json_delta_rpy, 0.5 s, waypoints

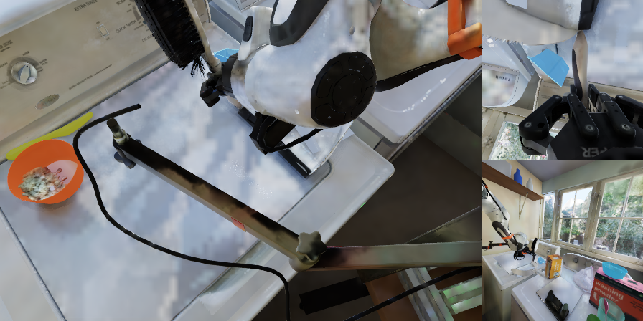R 490 -466 93, 20 -74 -64, 89 41 -21, 23. Camera 566 -62 533, -13 -44 -89, -96 28 0

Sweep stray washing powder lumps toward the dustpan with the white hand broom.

{"arm": {"position": {"x": -7.0, "y": -8.1, "z": 11.6}, "rotation": {"roll": -1.2, "pitch": 0.2, "yaw": -0.2}, "grip": 0.00}}
